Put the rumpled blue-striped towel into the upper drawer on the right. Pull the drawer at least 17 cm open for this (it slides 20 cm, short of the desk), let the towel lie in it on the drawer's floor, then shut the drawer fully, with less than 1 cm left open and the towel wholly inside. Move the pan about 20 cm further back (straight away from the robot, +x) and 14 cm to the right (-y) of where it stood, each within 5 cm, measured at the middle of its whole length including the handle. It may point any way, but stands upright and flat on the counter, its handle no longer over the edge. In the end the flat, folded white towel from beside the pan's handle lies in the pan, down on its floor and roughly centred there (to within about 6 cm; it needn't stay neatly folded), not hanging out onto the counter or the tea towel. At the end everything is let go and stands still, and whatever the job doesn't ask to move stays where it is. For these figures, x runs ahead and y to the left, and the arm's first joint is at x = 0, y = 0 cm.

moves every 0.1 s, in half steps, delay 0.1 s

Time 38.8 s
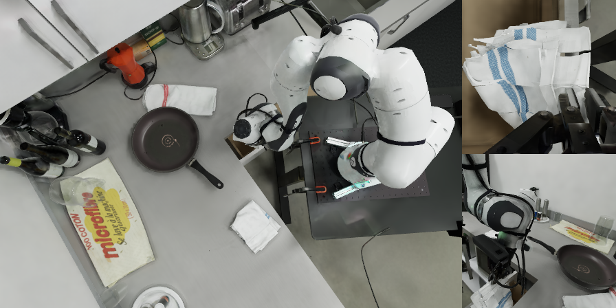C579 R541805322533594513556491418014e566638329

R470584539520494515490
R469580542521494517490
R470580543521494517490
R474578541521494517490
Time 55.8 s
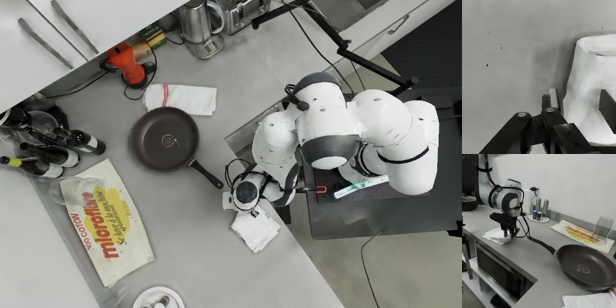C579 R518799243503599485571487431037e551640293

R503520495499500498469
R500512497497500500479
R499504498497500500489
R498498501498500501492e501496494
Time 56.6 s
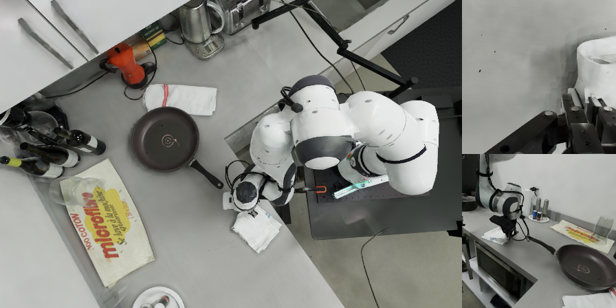C579 R518803242504599483570486430009e550643293

R503494500
R504494502
R504494502
R505494503
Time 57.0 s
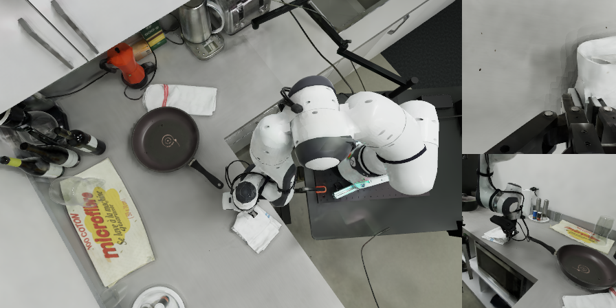C579 R518803242504599483570485430009e550643293

R505494503
R505494503
R505496503
R502498503
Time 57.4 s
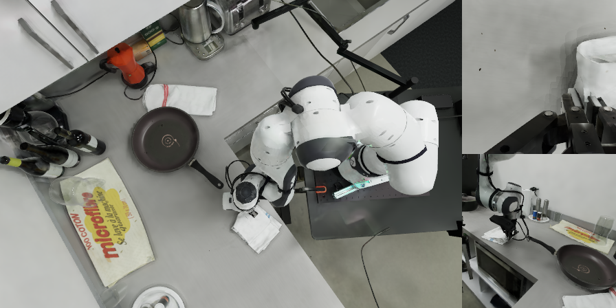C579 R518802242504599484571486431009e550642292

hold
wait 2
R503476495
R507452492
R506414488
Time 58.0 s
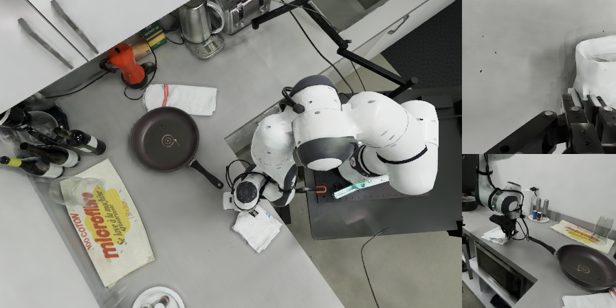C579 R518801243504599484571486431009e551641293

R506382485
R504350492
R500328500
R499316506
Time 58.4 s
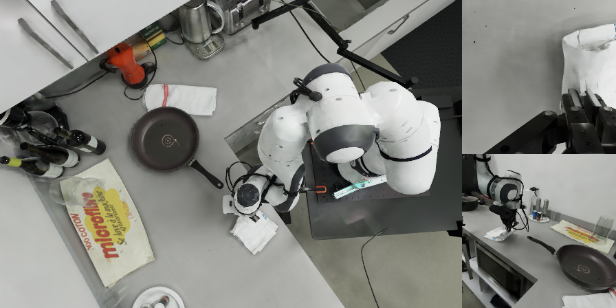C579 R518786238503598482570485430009e558630296

R499312511
R499314511506498498492
R499318511507498499492
R496344511506498501492
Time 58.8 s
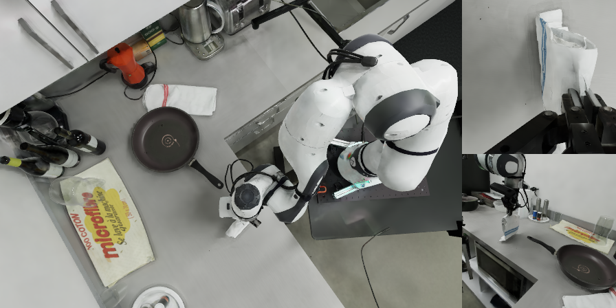C579 R516759235504598481570483430009e573614301

R493368513507498502492
R492416516507498502492
R490450516
R487472513
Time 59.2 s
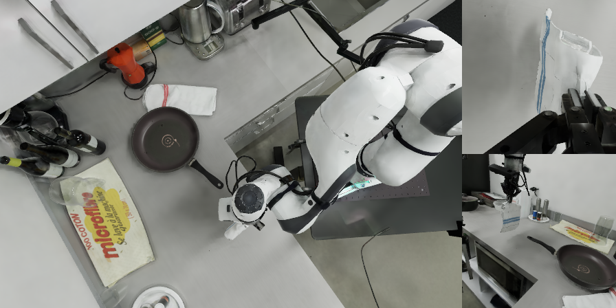C579 R517743235505598482570484431009e586605301

R485478507
R480478503
R477478503
R478480502
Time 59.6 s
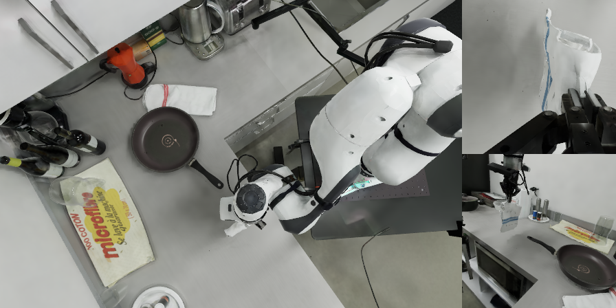C579 R518742236505599484570485431009e588603300

R480482500
R486488498
R492492499
R496498498
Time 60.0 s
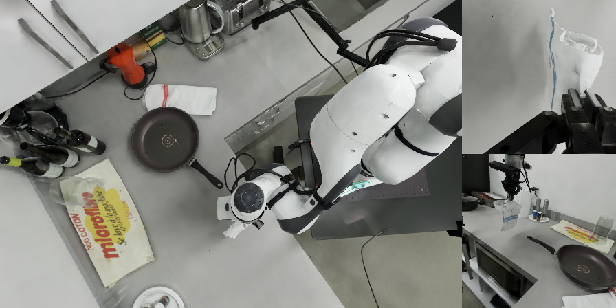C579 R516739237504599484571486431009e589603300

hold
hold
hold
R469500509498510501492
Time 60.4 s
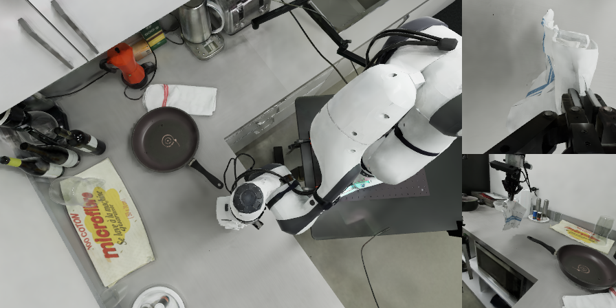C579 R515739237504599484571486431009e589603300

R436498519498522504492
R385494534498538507492
R346492540496552508492
R320494539495560509492
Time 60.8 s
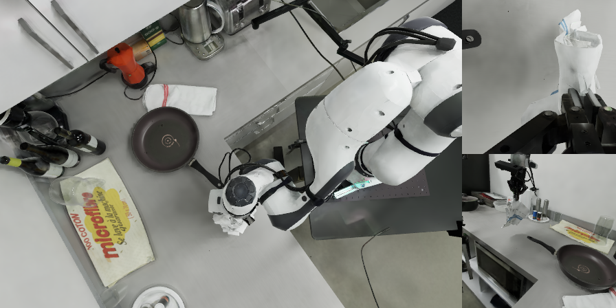C579 R506737242499599484563488423009e587604300

R312500538493562511492
R310508539492564509492
R311516541492564509492
R310524542493564508492
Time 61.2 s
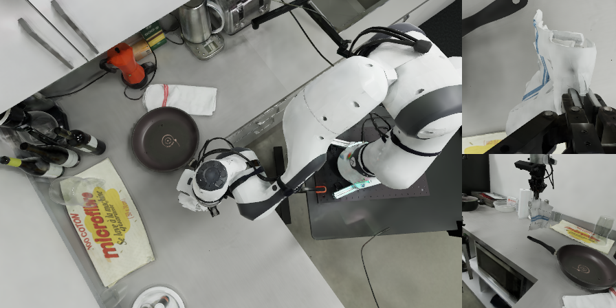C579 R478732250487598484537490408009e579609301

R308528544493564508492
R318544556494560505492
R327560572495558504492
R360590594497546500492
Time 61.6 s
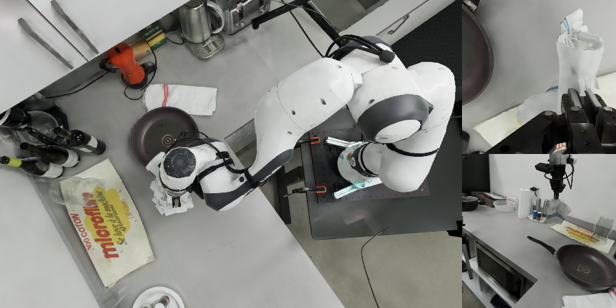C579 R450728259475596486508488401009e568618301

R389616612499536498492
R430636621500522497492
R459648626502514496492
R478650621502506496492
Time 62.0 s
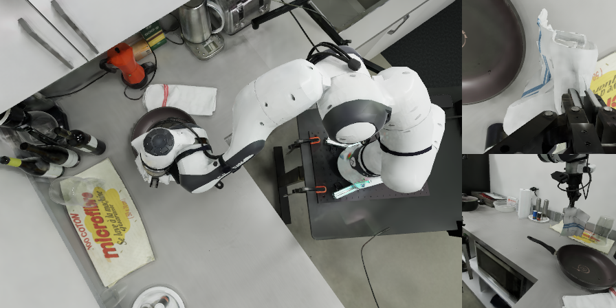C579 R435734273472595489492486401009e560628303

R488646618
R495644613
R501642608
R508642601
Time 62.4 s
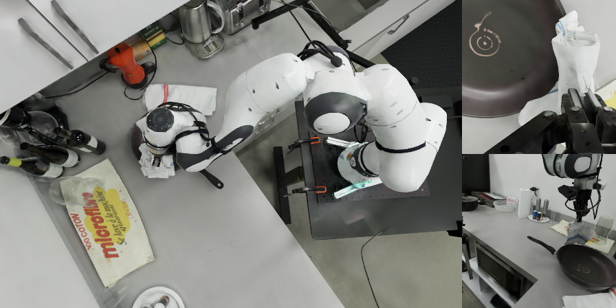C579 R433751295473596490488486402009e556639311

R510640594
R513640591
R515640590
R517638586
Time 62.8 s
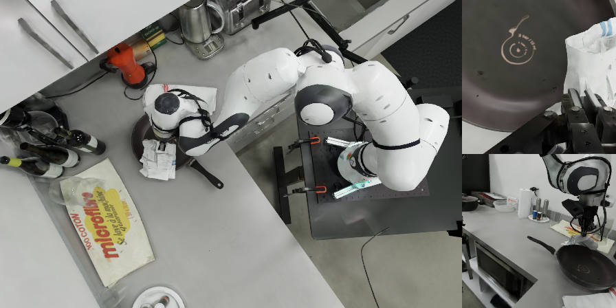C579 R433763311473596490487486402009e555648318

R516636582
R518632575
R517630568
R518628565
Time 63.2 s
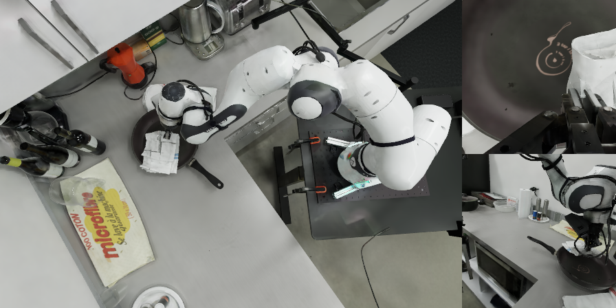C579 R435775325473596490487486402009e555657324

R519626564
R520624558
R520620555
R520602532
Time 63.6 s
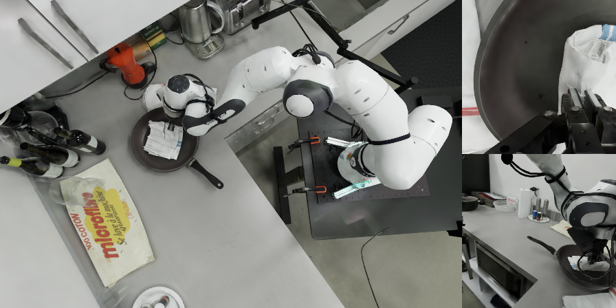C579 R436785336472595490488486402009e555666327

R519586511
R518570494500498497532
R517562486502498496532
R518558484502498496531
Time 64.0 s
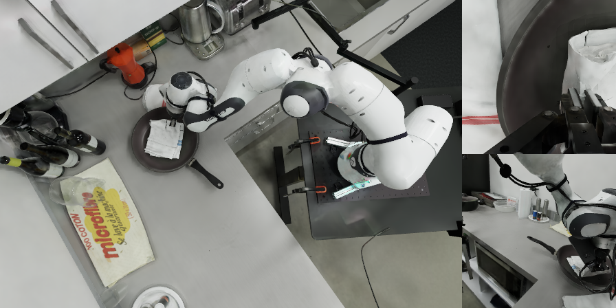C579 R436789340471595490487486402014e555672328

R519558482502496496521
R518554484502498496511
R511540491
R503518500
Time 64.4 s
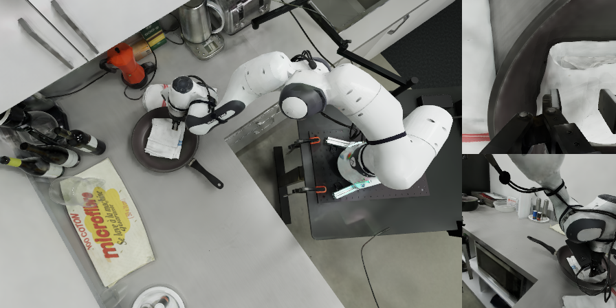C579 R438795338473596489489486402040e555674328

R499502506
R498492507
R499492506
R501494502
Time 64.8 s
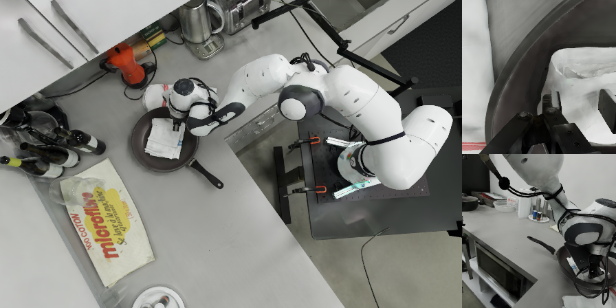C579 R438797338473596490489486402040e555677328

R504496499
R504496499
R504496499
R504496499
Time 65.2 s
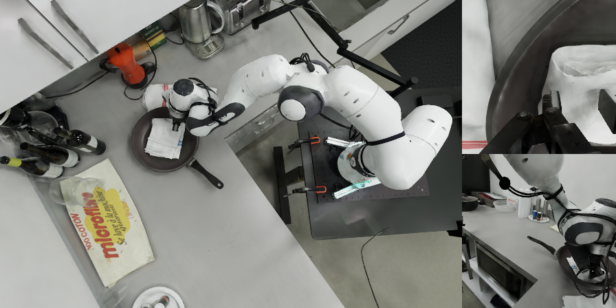C579 R437797338473596491488487402040e555677327

R504496499
R506496498
R506498498
R508500497
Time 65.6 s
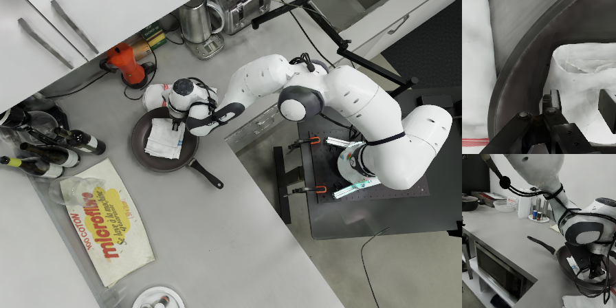C579 R437796339472596491488487402040e555676327

R508500497
R506500498
R503500498
hold
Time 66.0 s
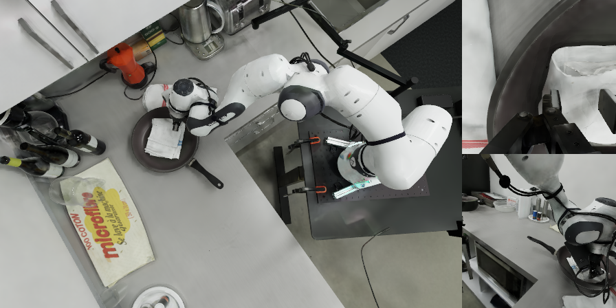C579 R438796338473596491488487402040e555676327

hold
R511470504
R518438506
R536398504
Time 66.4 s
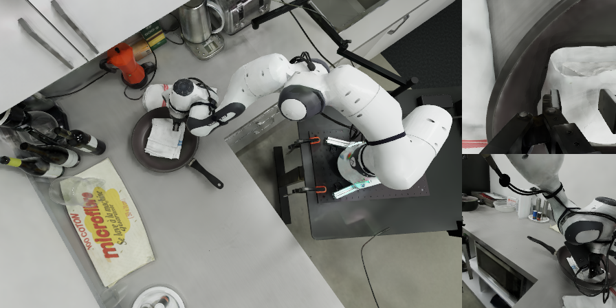C579 R438795338473596491488487402040e555673328

R556368500
R578356482
R595354466
R608360453
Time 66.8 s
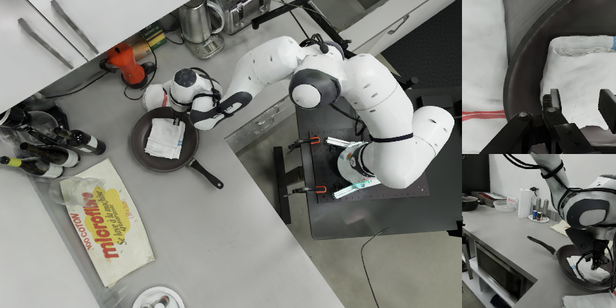C579 R443779340473596492487488402040e560657331

R613364447
R600380450
R585396456
R554428468
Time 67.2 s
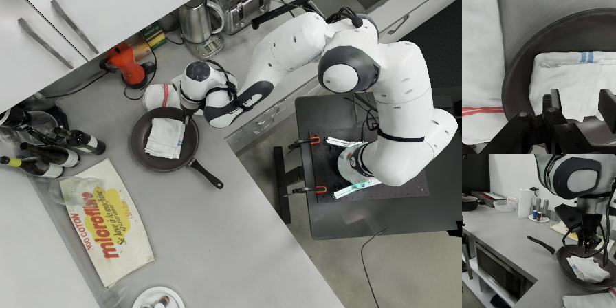C579 R457761335474596492487488402040e570636331

R524456476
R501474482497498505500
R485482484495498507500
R476484486493498508500
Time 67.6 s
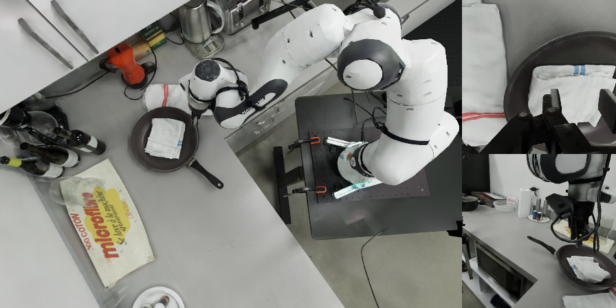C579 R465756333476597493488490401040e575627330

R473482488493500508500
R475484491495498507500
R482490496497498505500
R487496500
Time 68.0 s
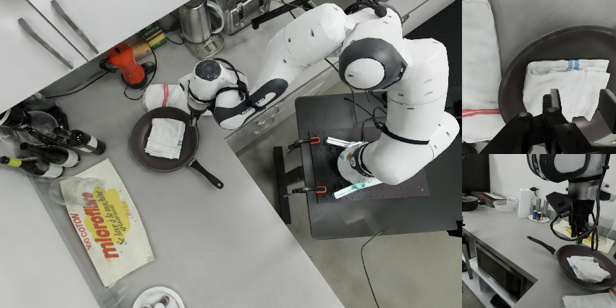C579 R464754331474596491487487402040e576627330

R490500503
R492502503
R494504502
R494504499
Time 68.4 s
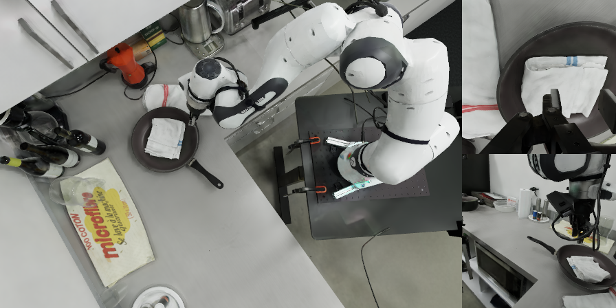C579 R463753331473596490488487402040e576627330

R494506499
R496506498
R497504500
hold
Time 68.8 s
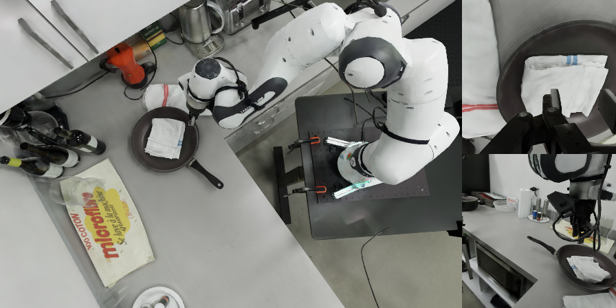C579 R462753331472596490488486402040e576627330

hold
hold
hold
hold
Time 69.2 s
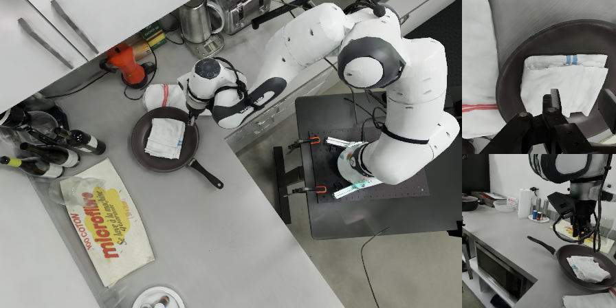C579 R462754331472596490488486402040e576628330

hold
hold
hold
hold
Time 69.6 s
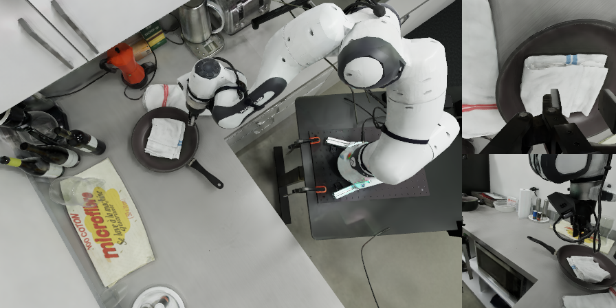C579 R462753331472596490488486402040e576628330

hold
hold
hold
hold
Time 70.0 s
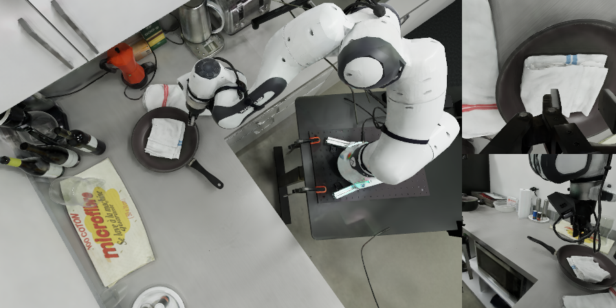C579 R462753331472596490488486402040e576628330

hold
hold
hold
hold
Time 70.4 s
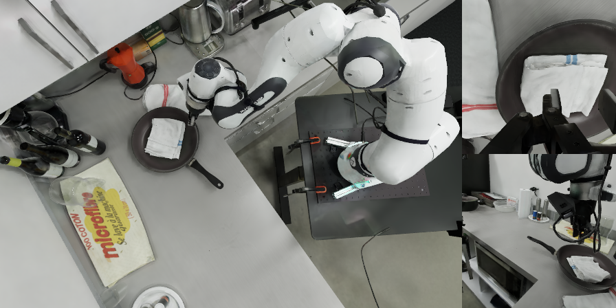C579 R462753331472596490488486402040e576628330

done
